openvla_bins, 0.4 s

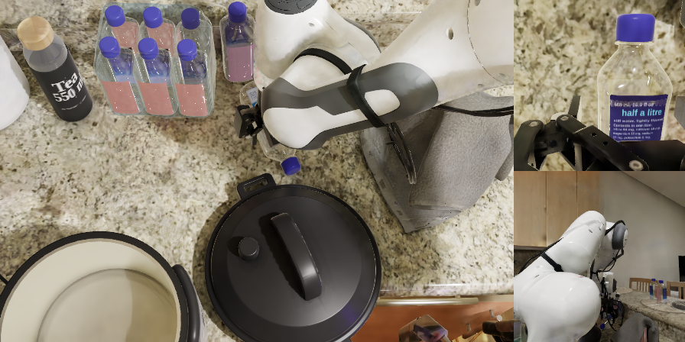R 35 -66 1056, -2 45 89, -93 33 -18, 89. Camera 967, 0 -42 -91

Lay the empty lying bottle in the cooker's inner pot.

128 128 127 129 128 128 243
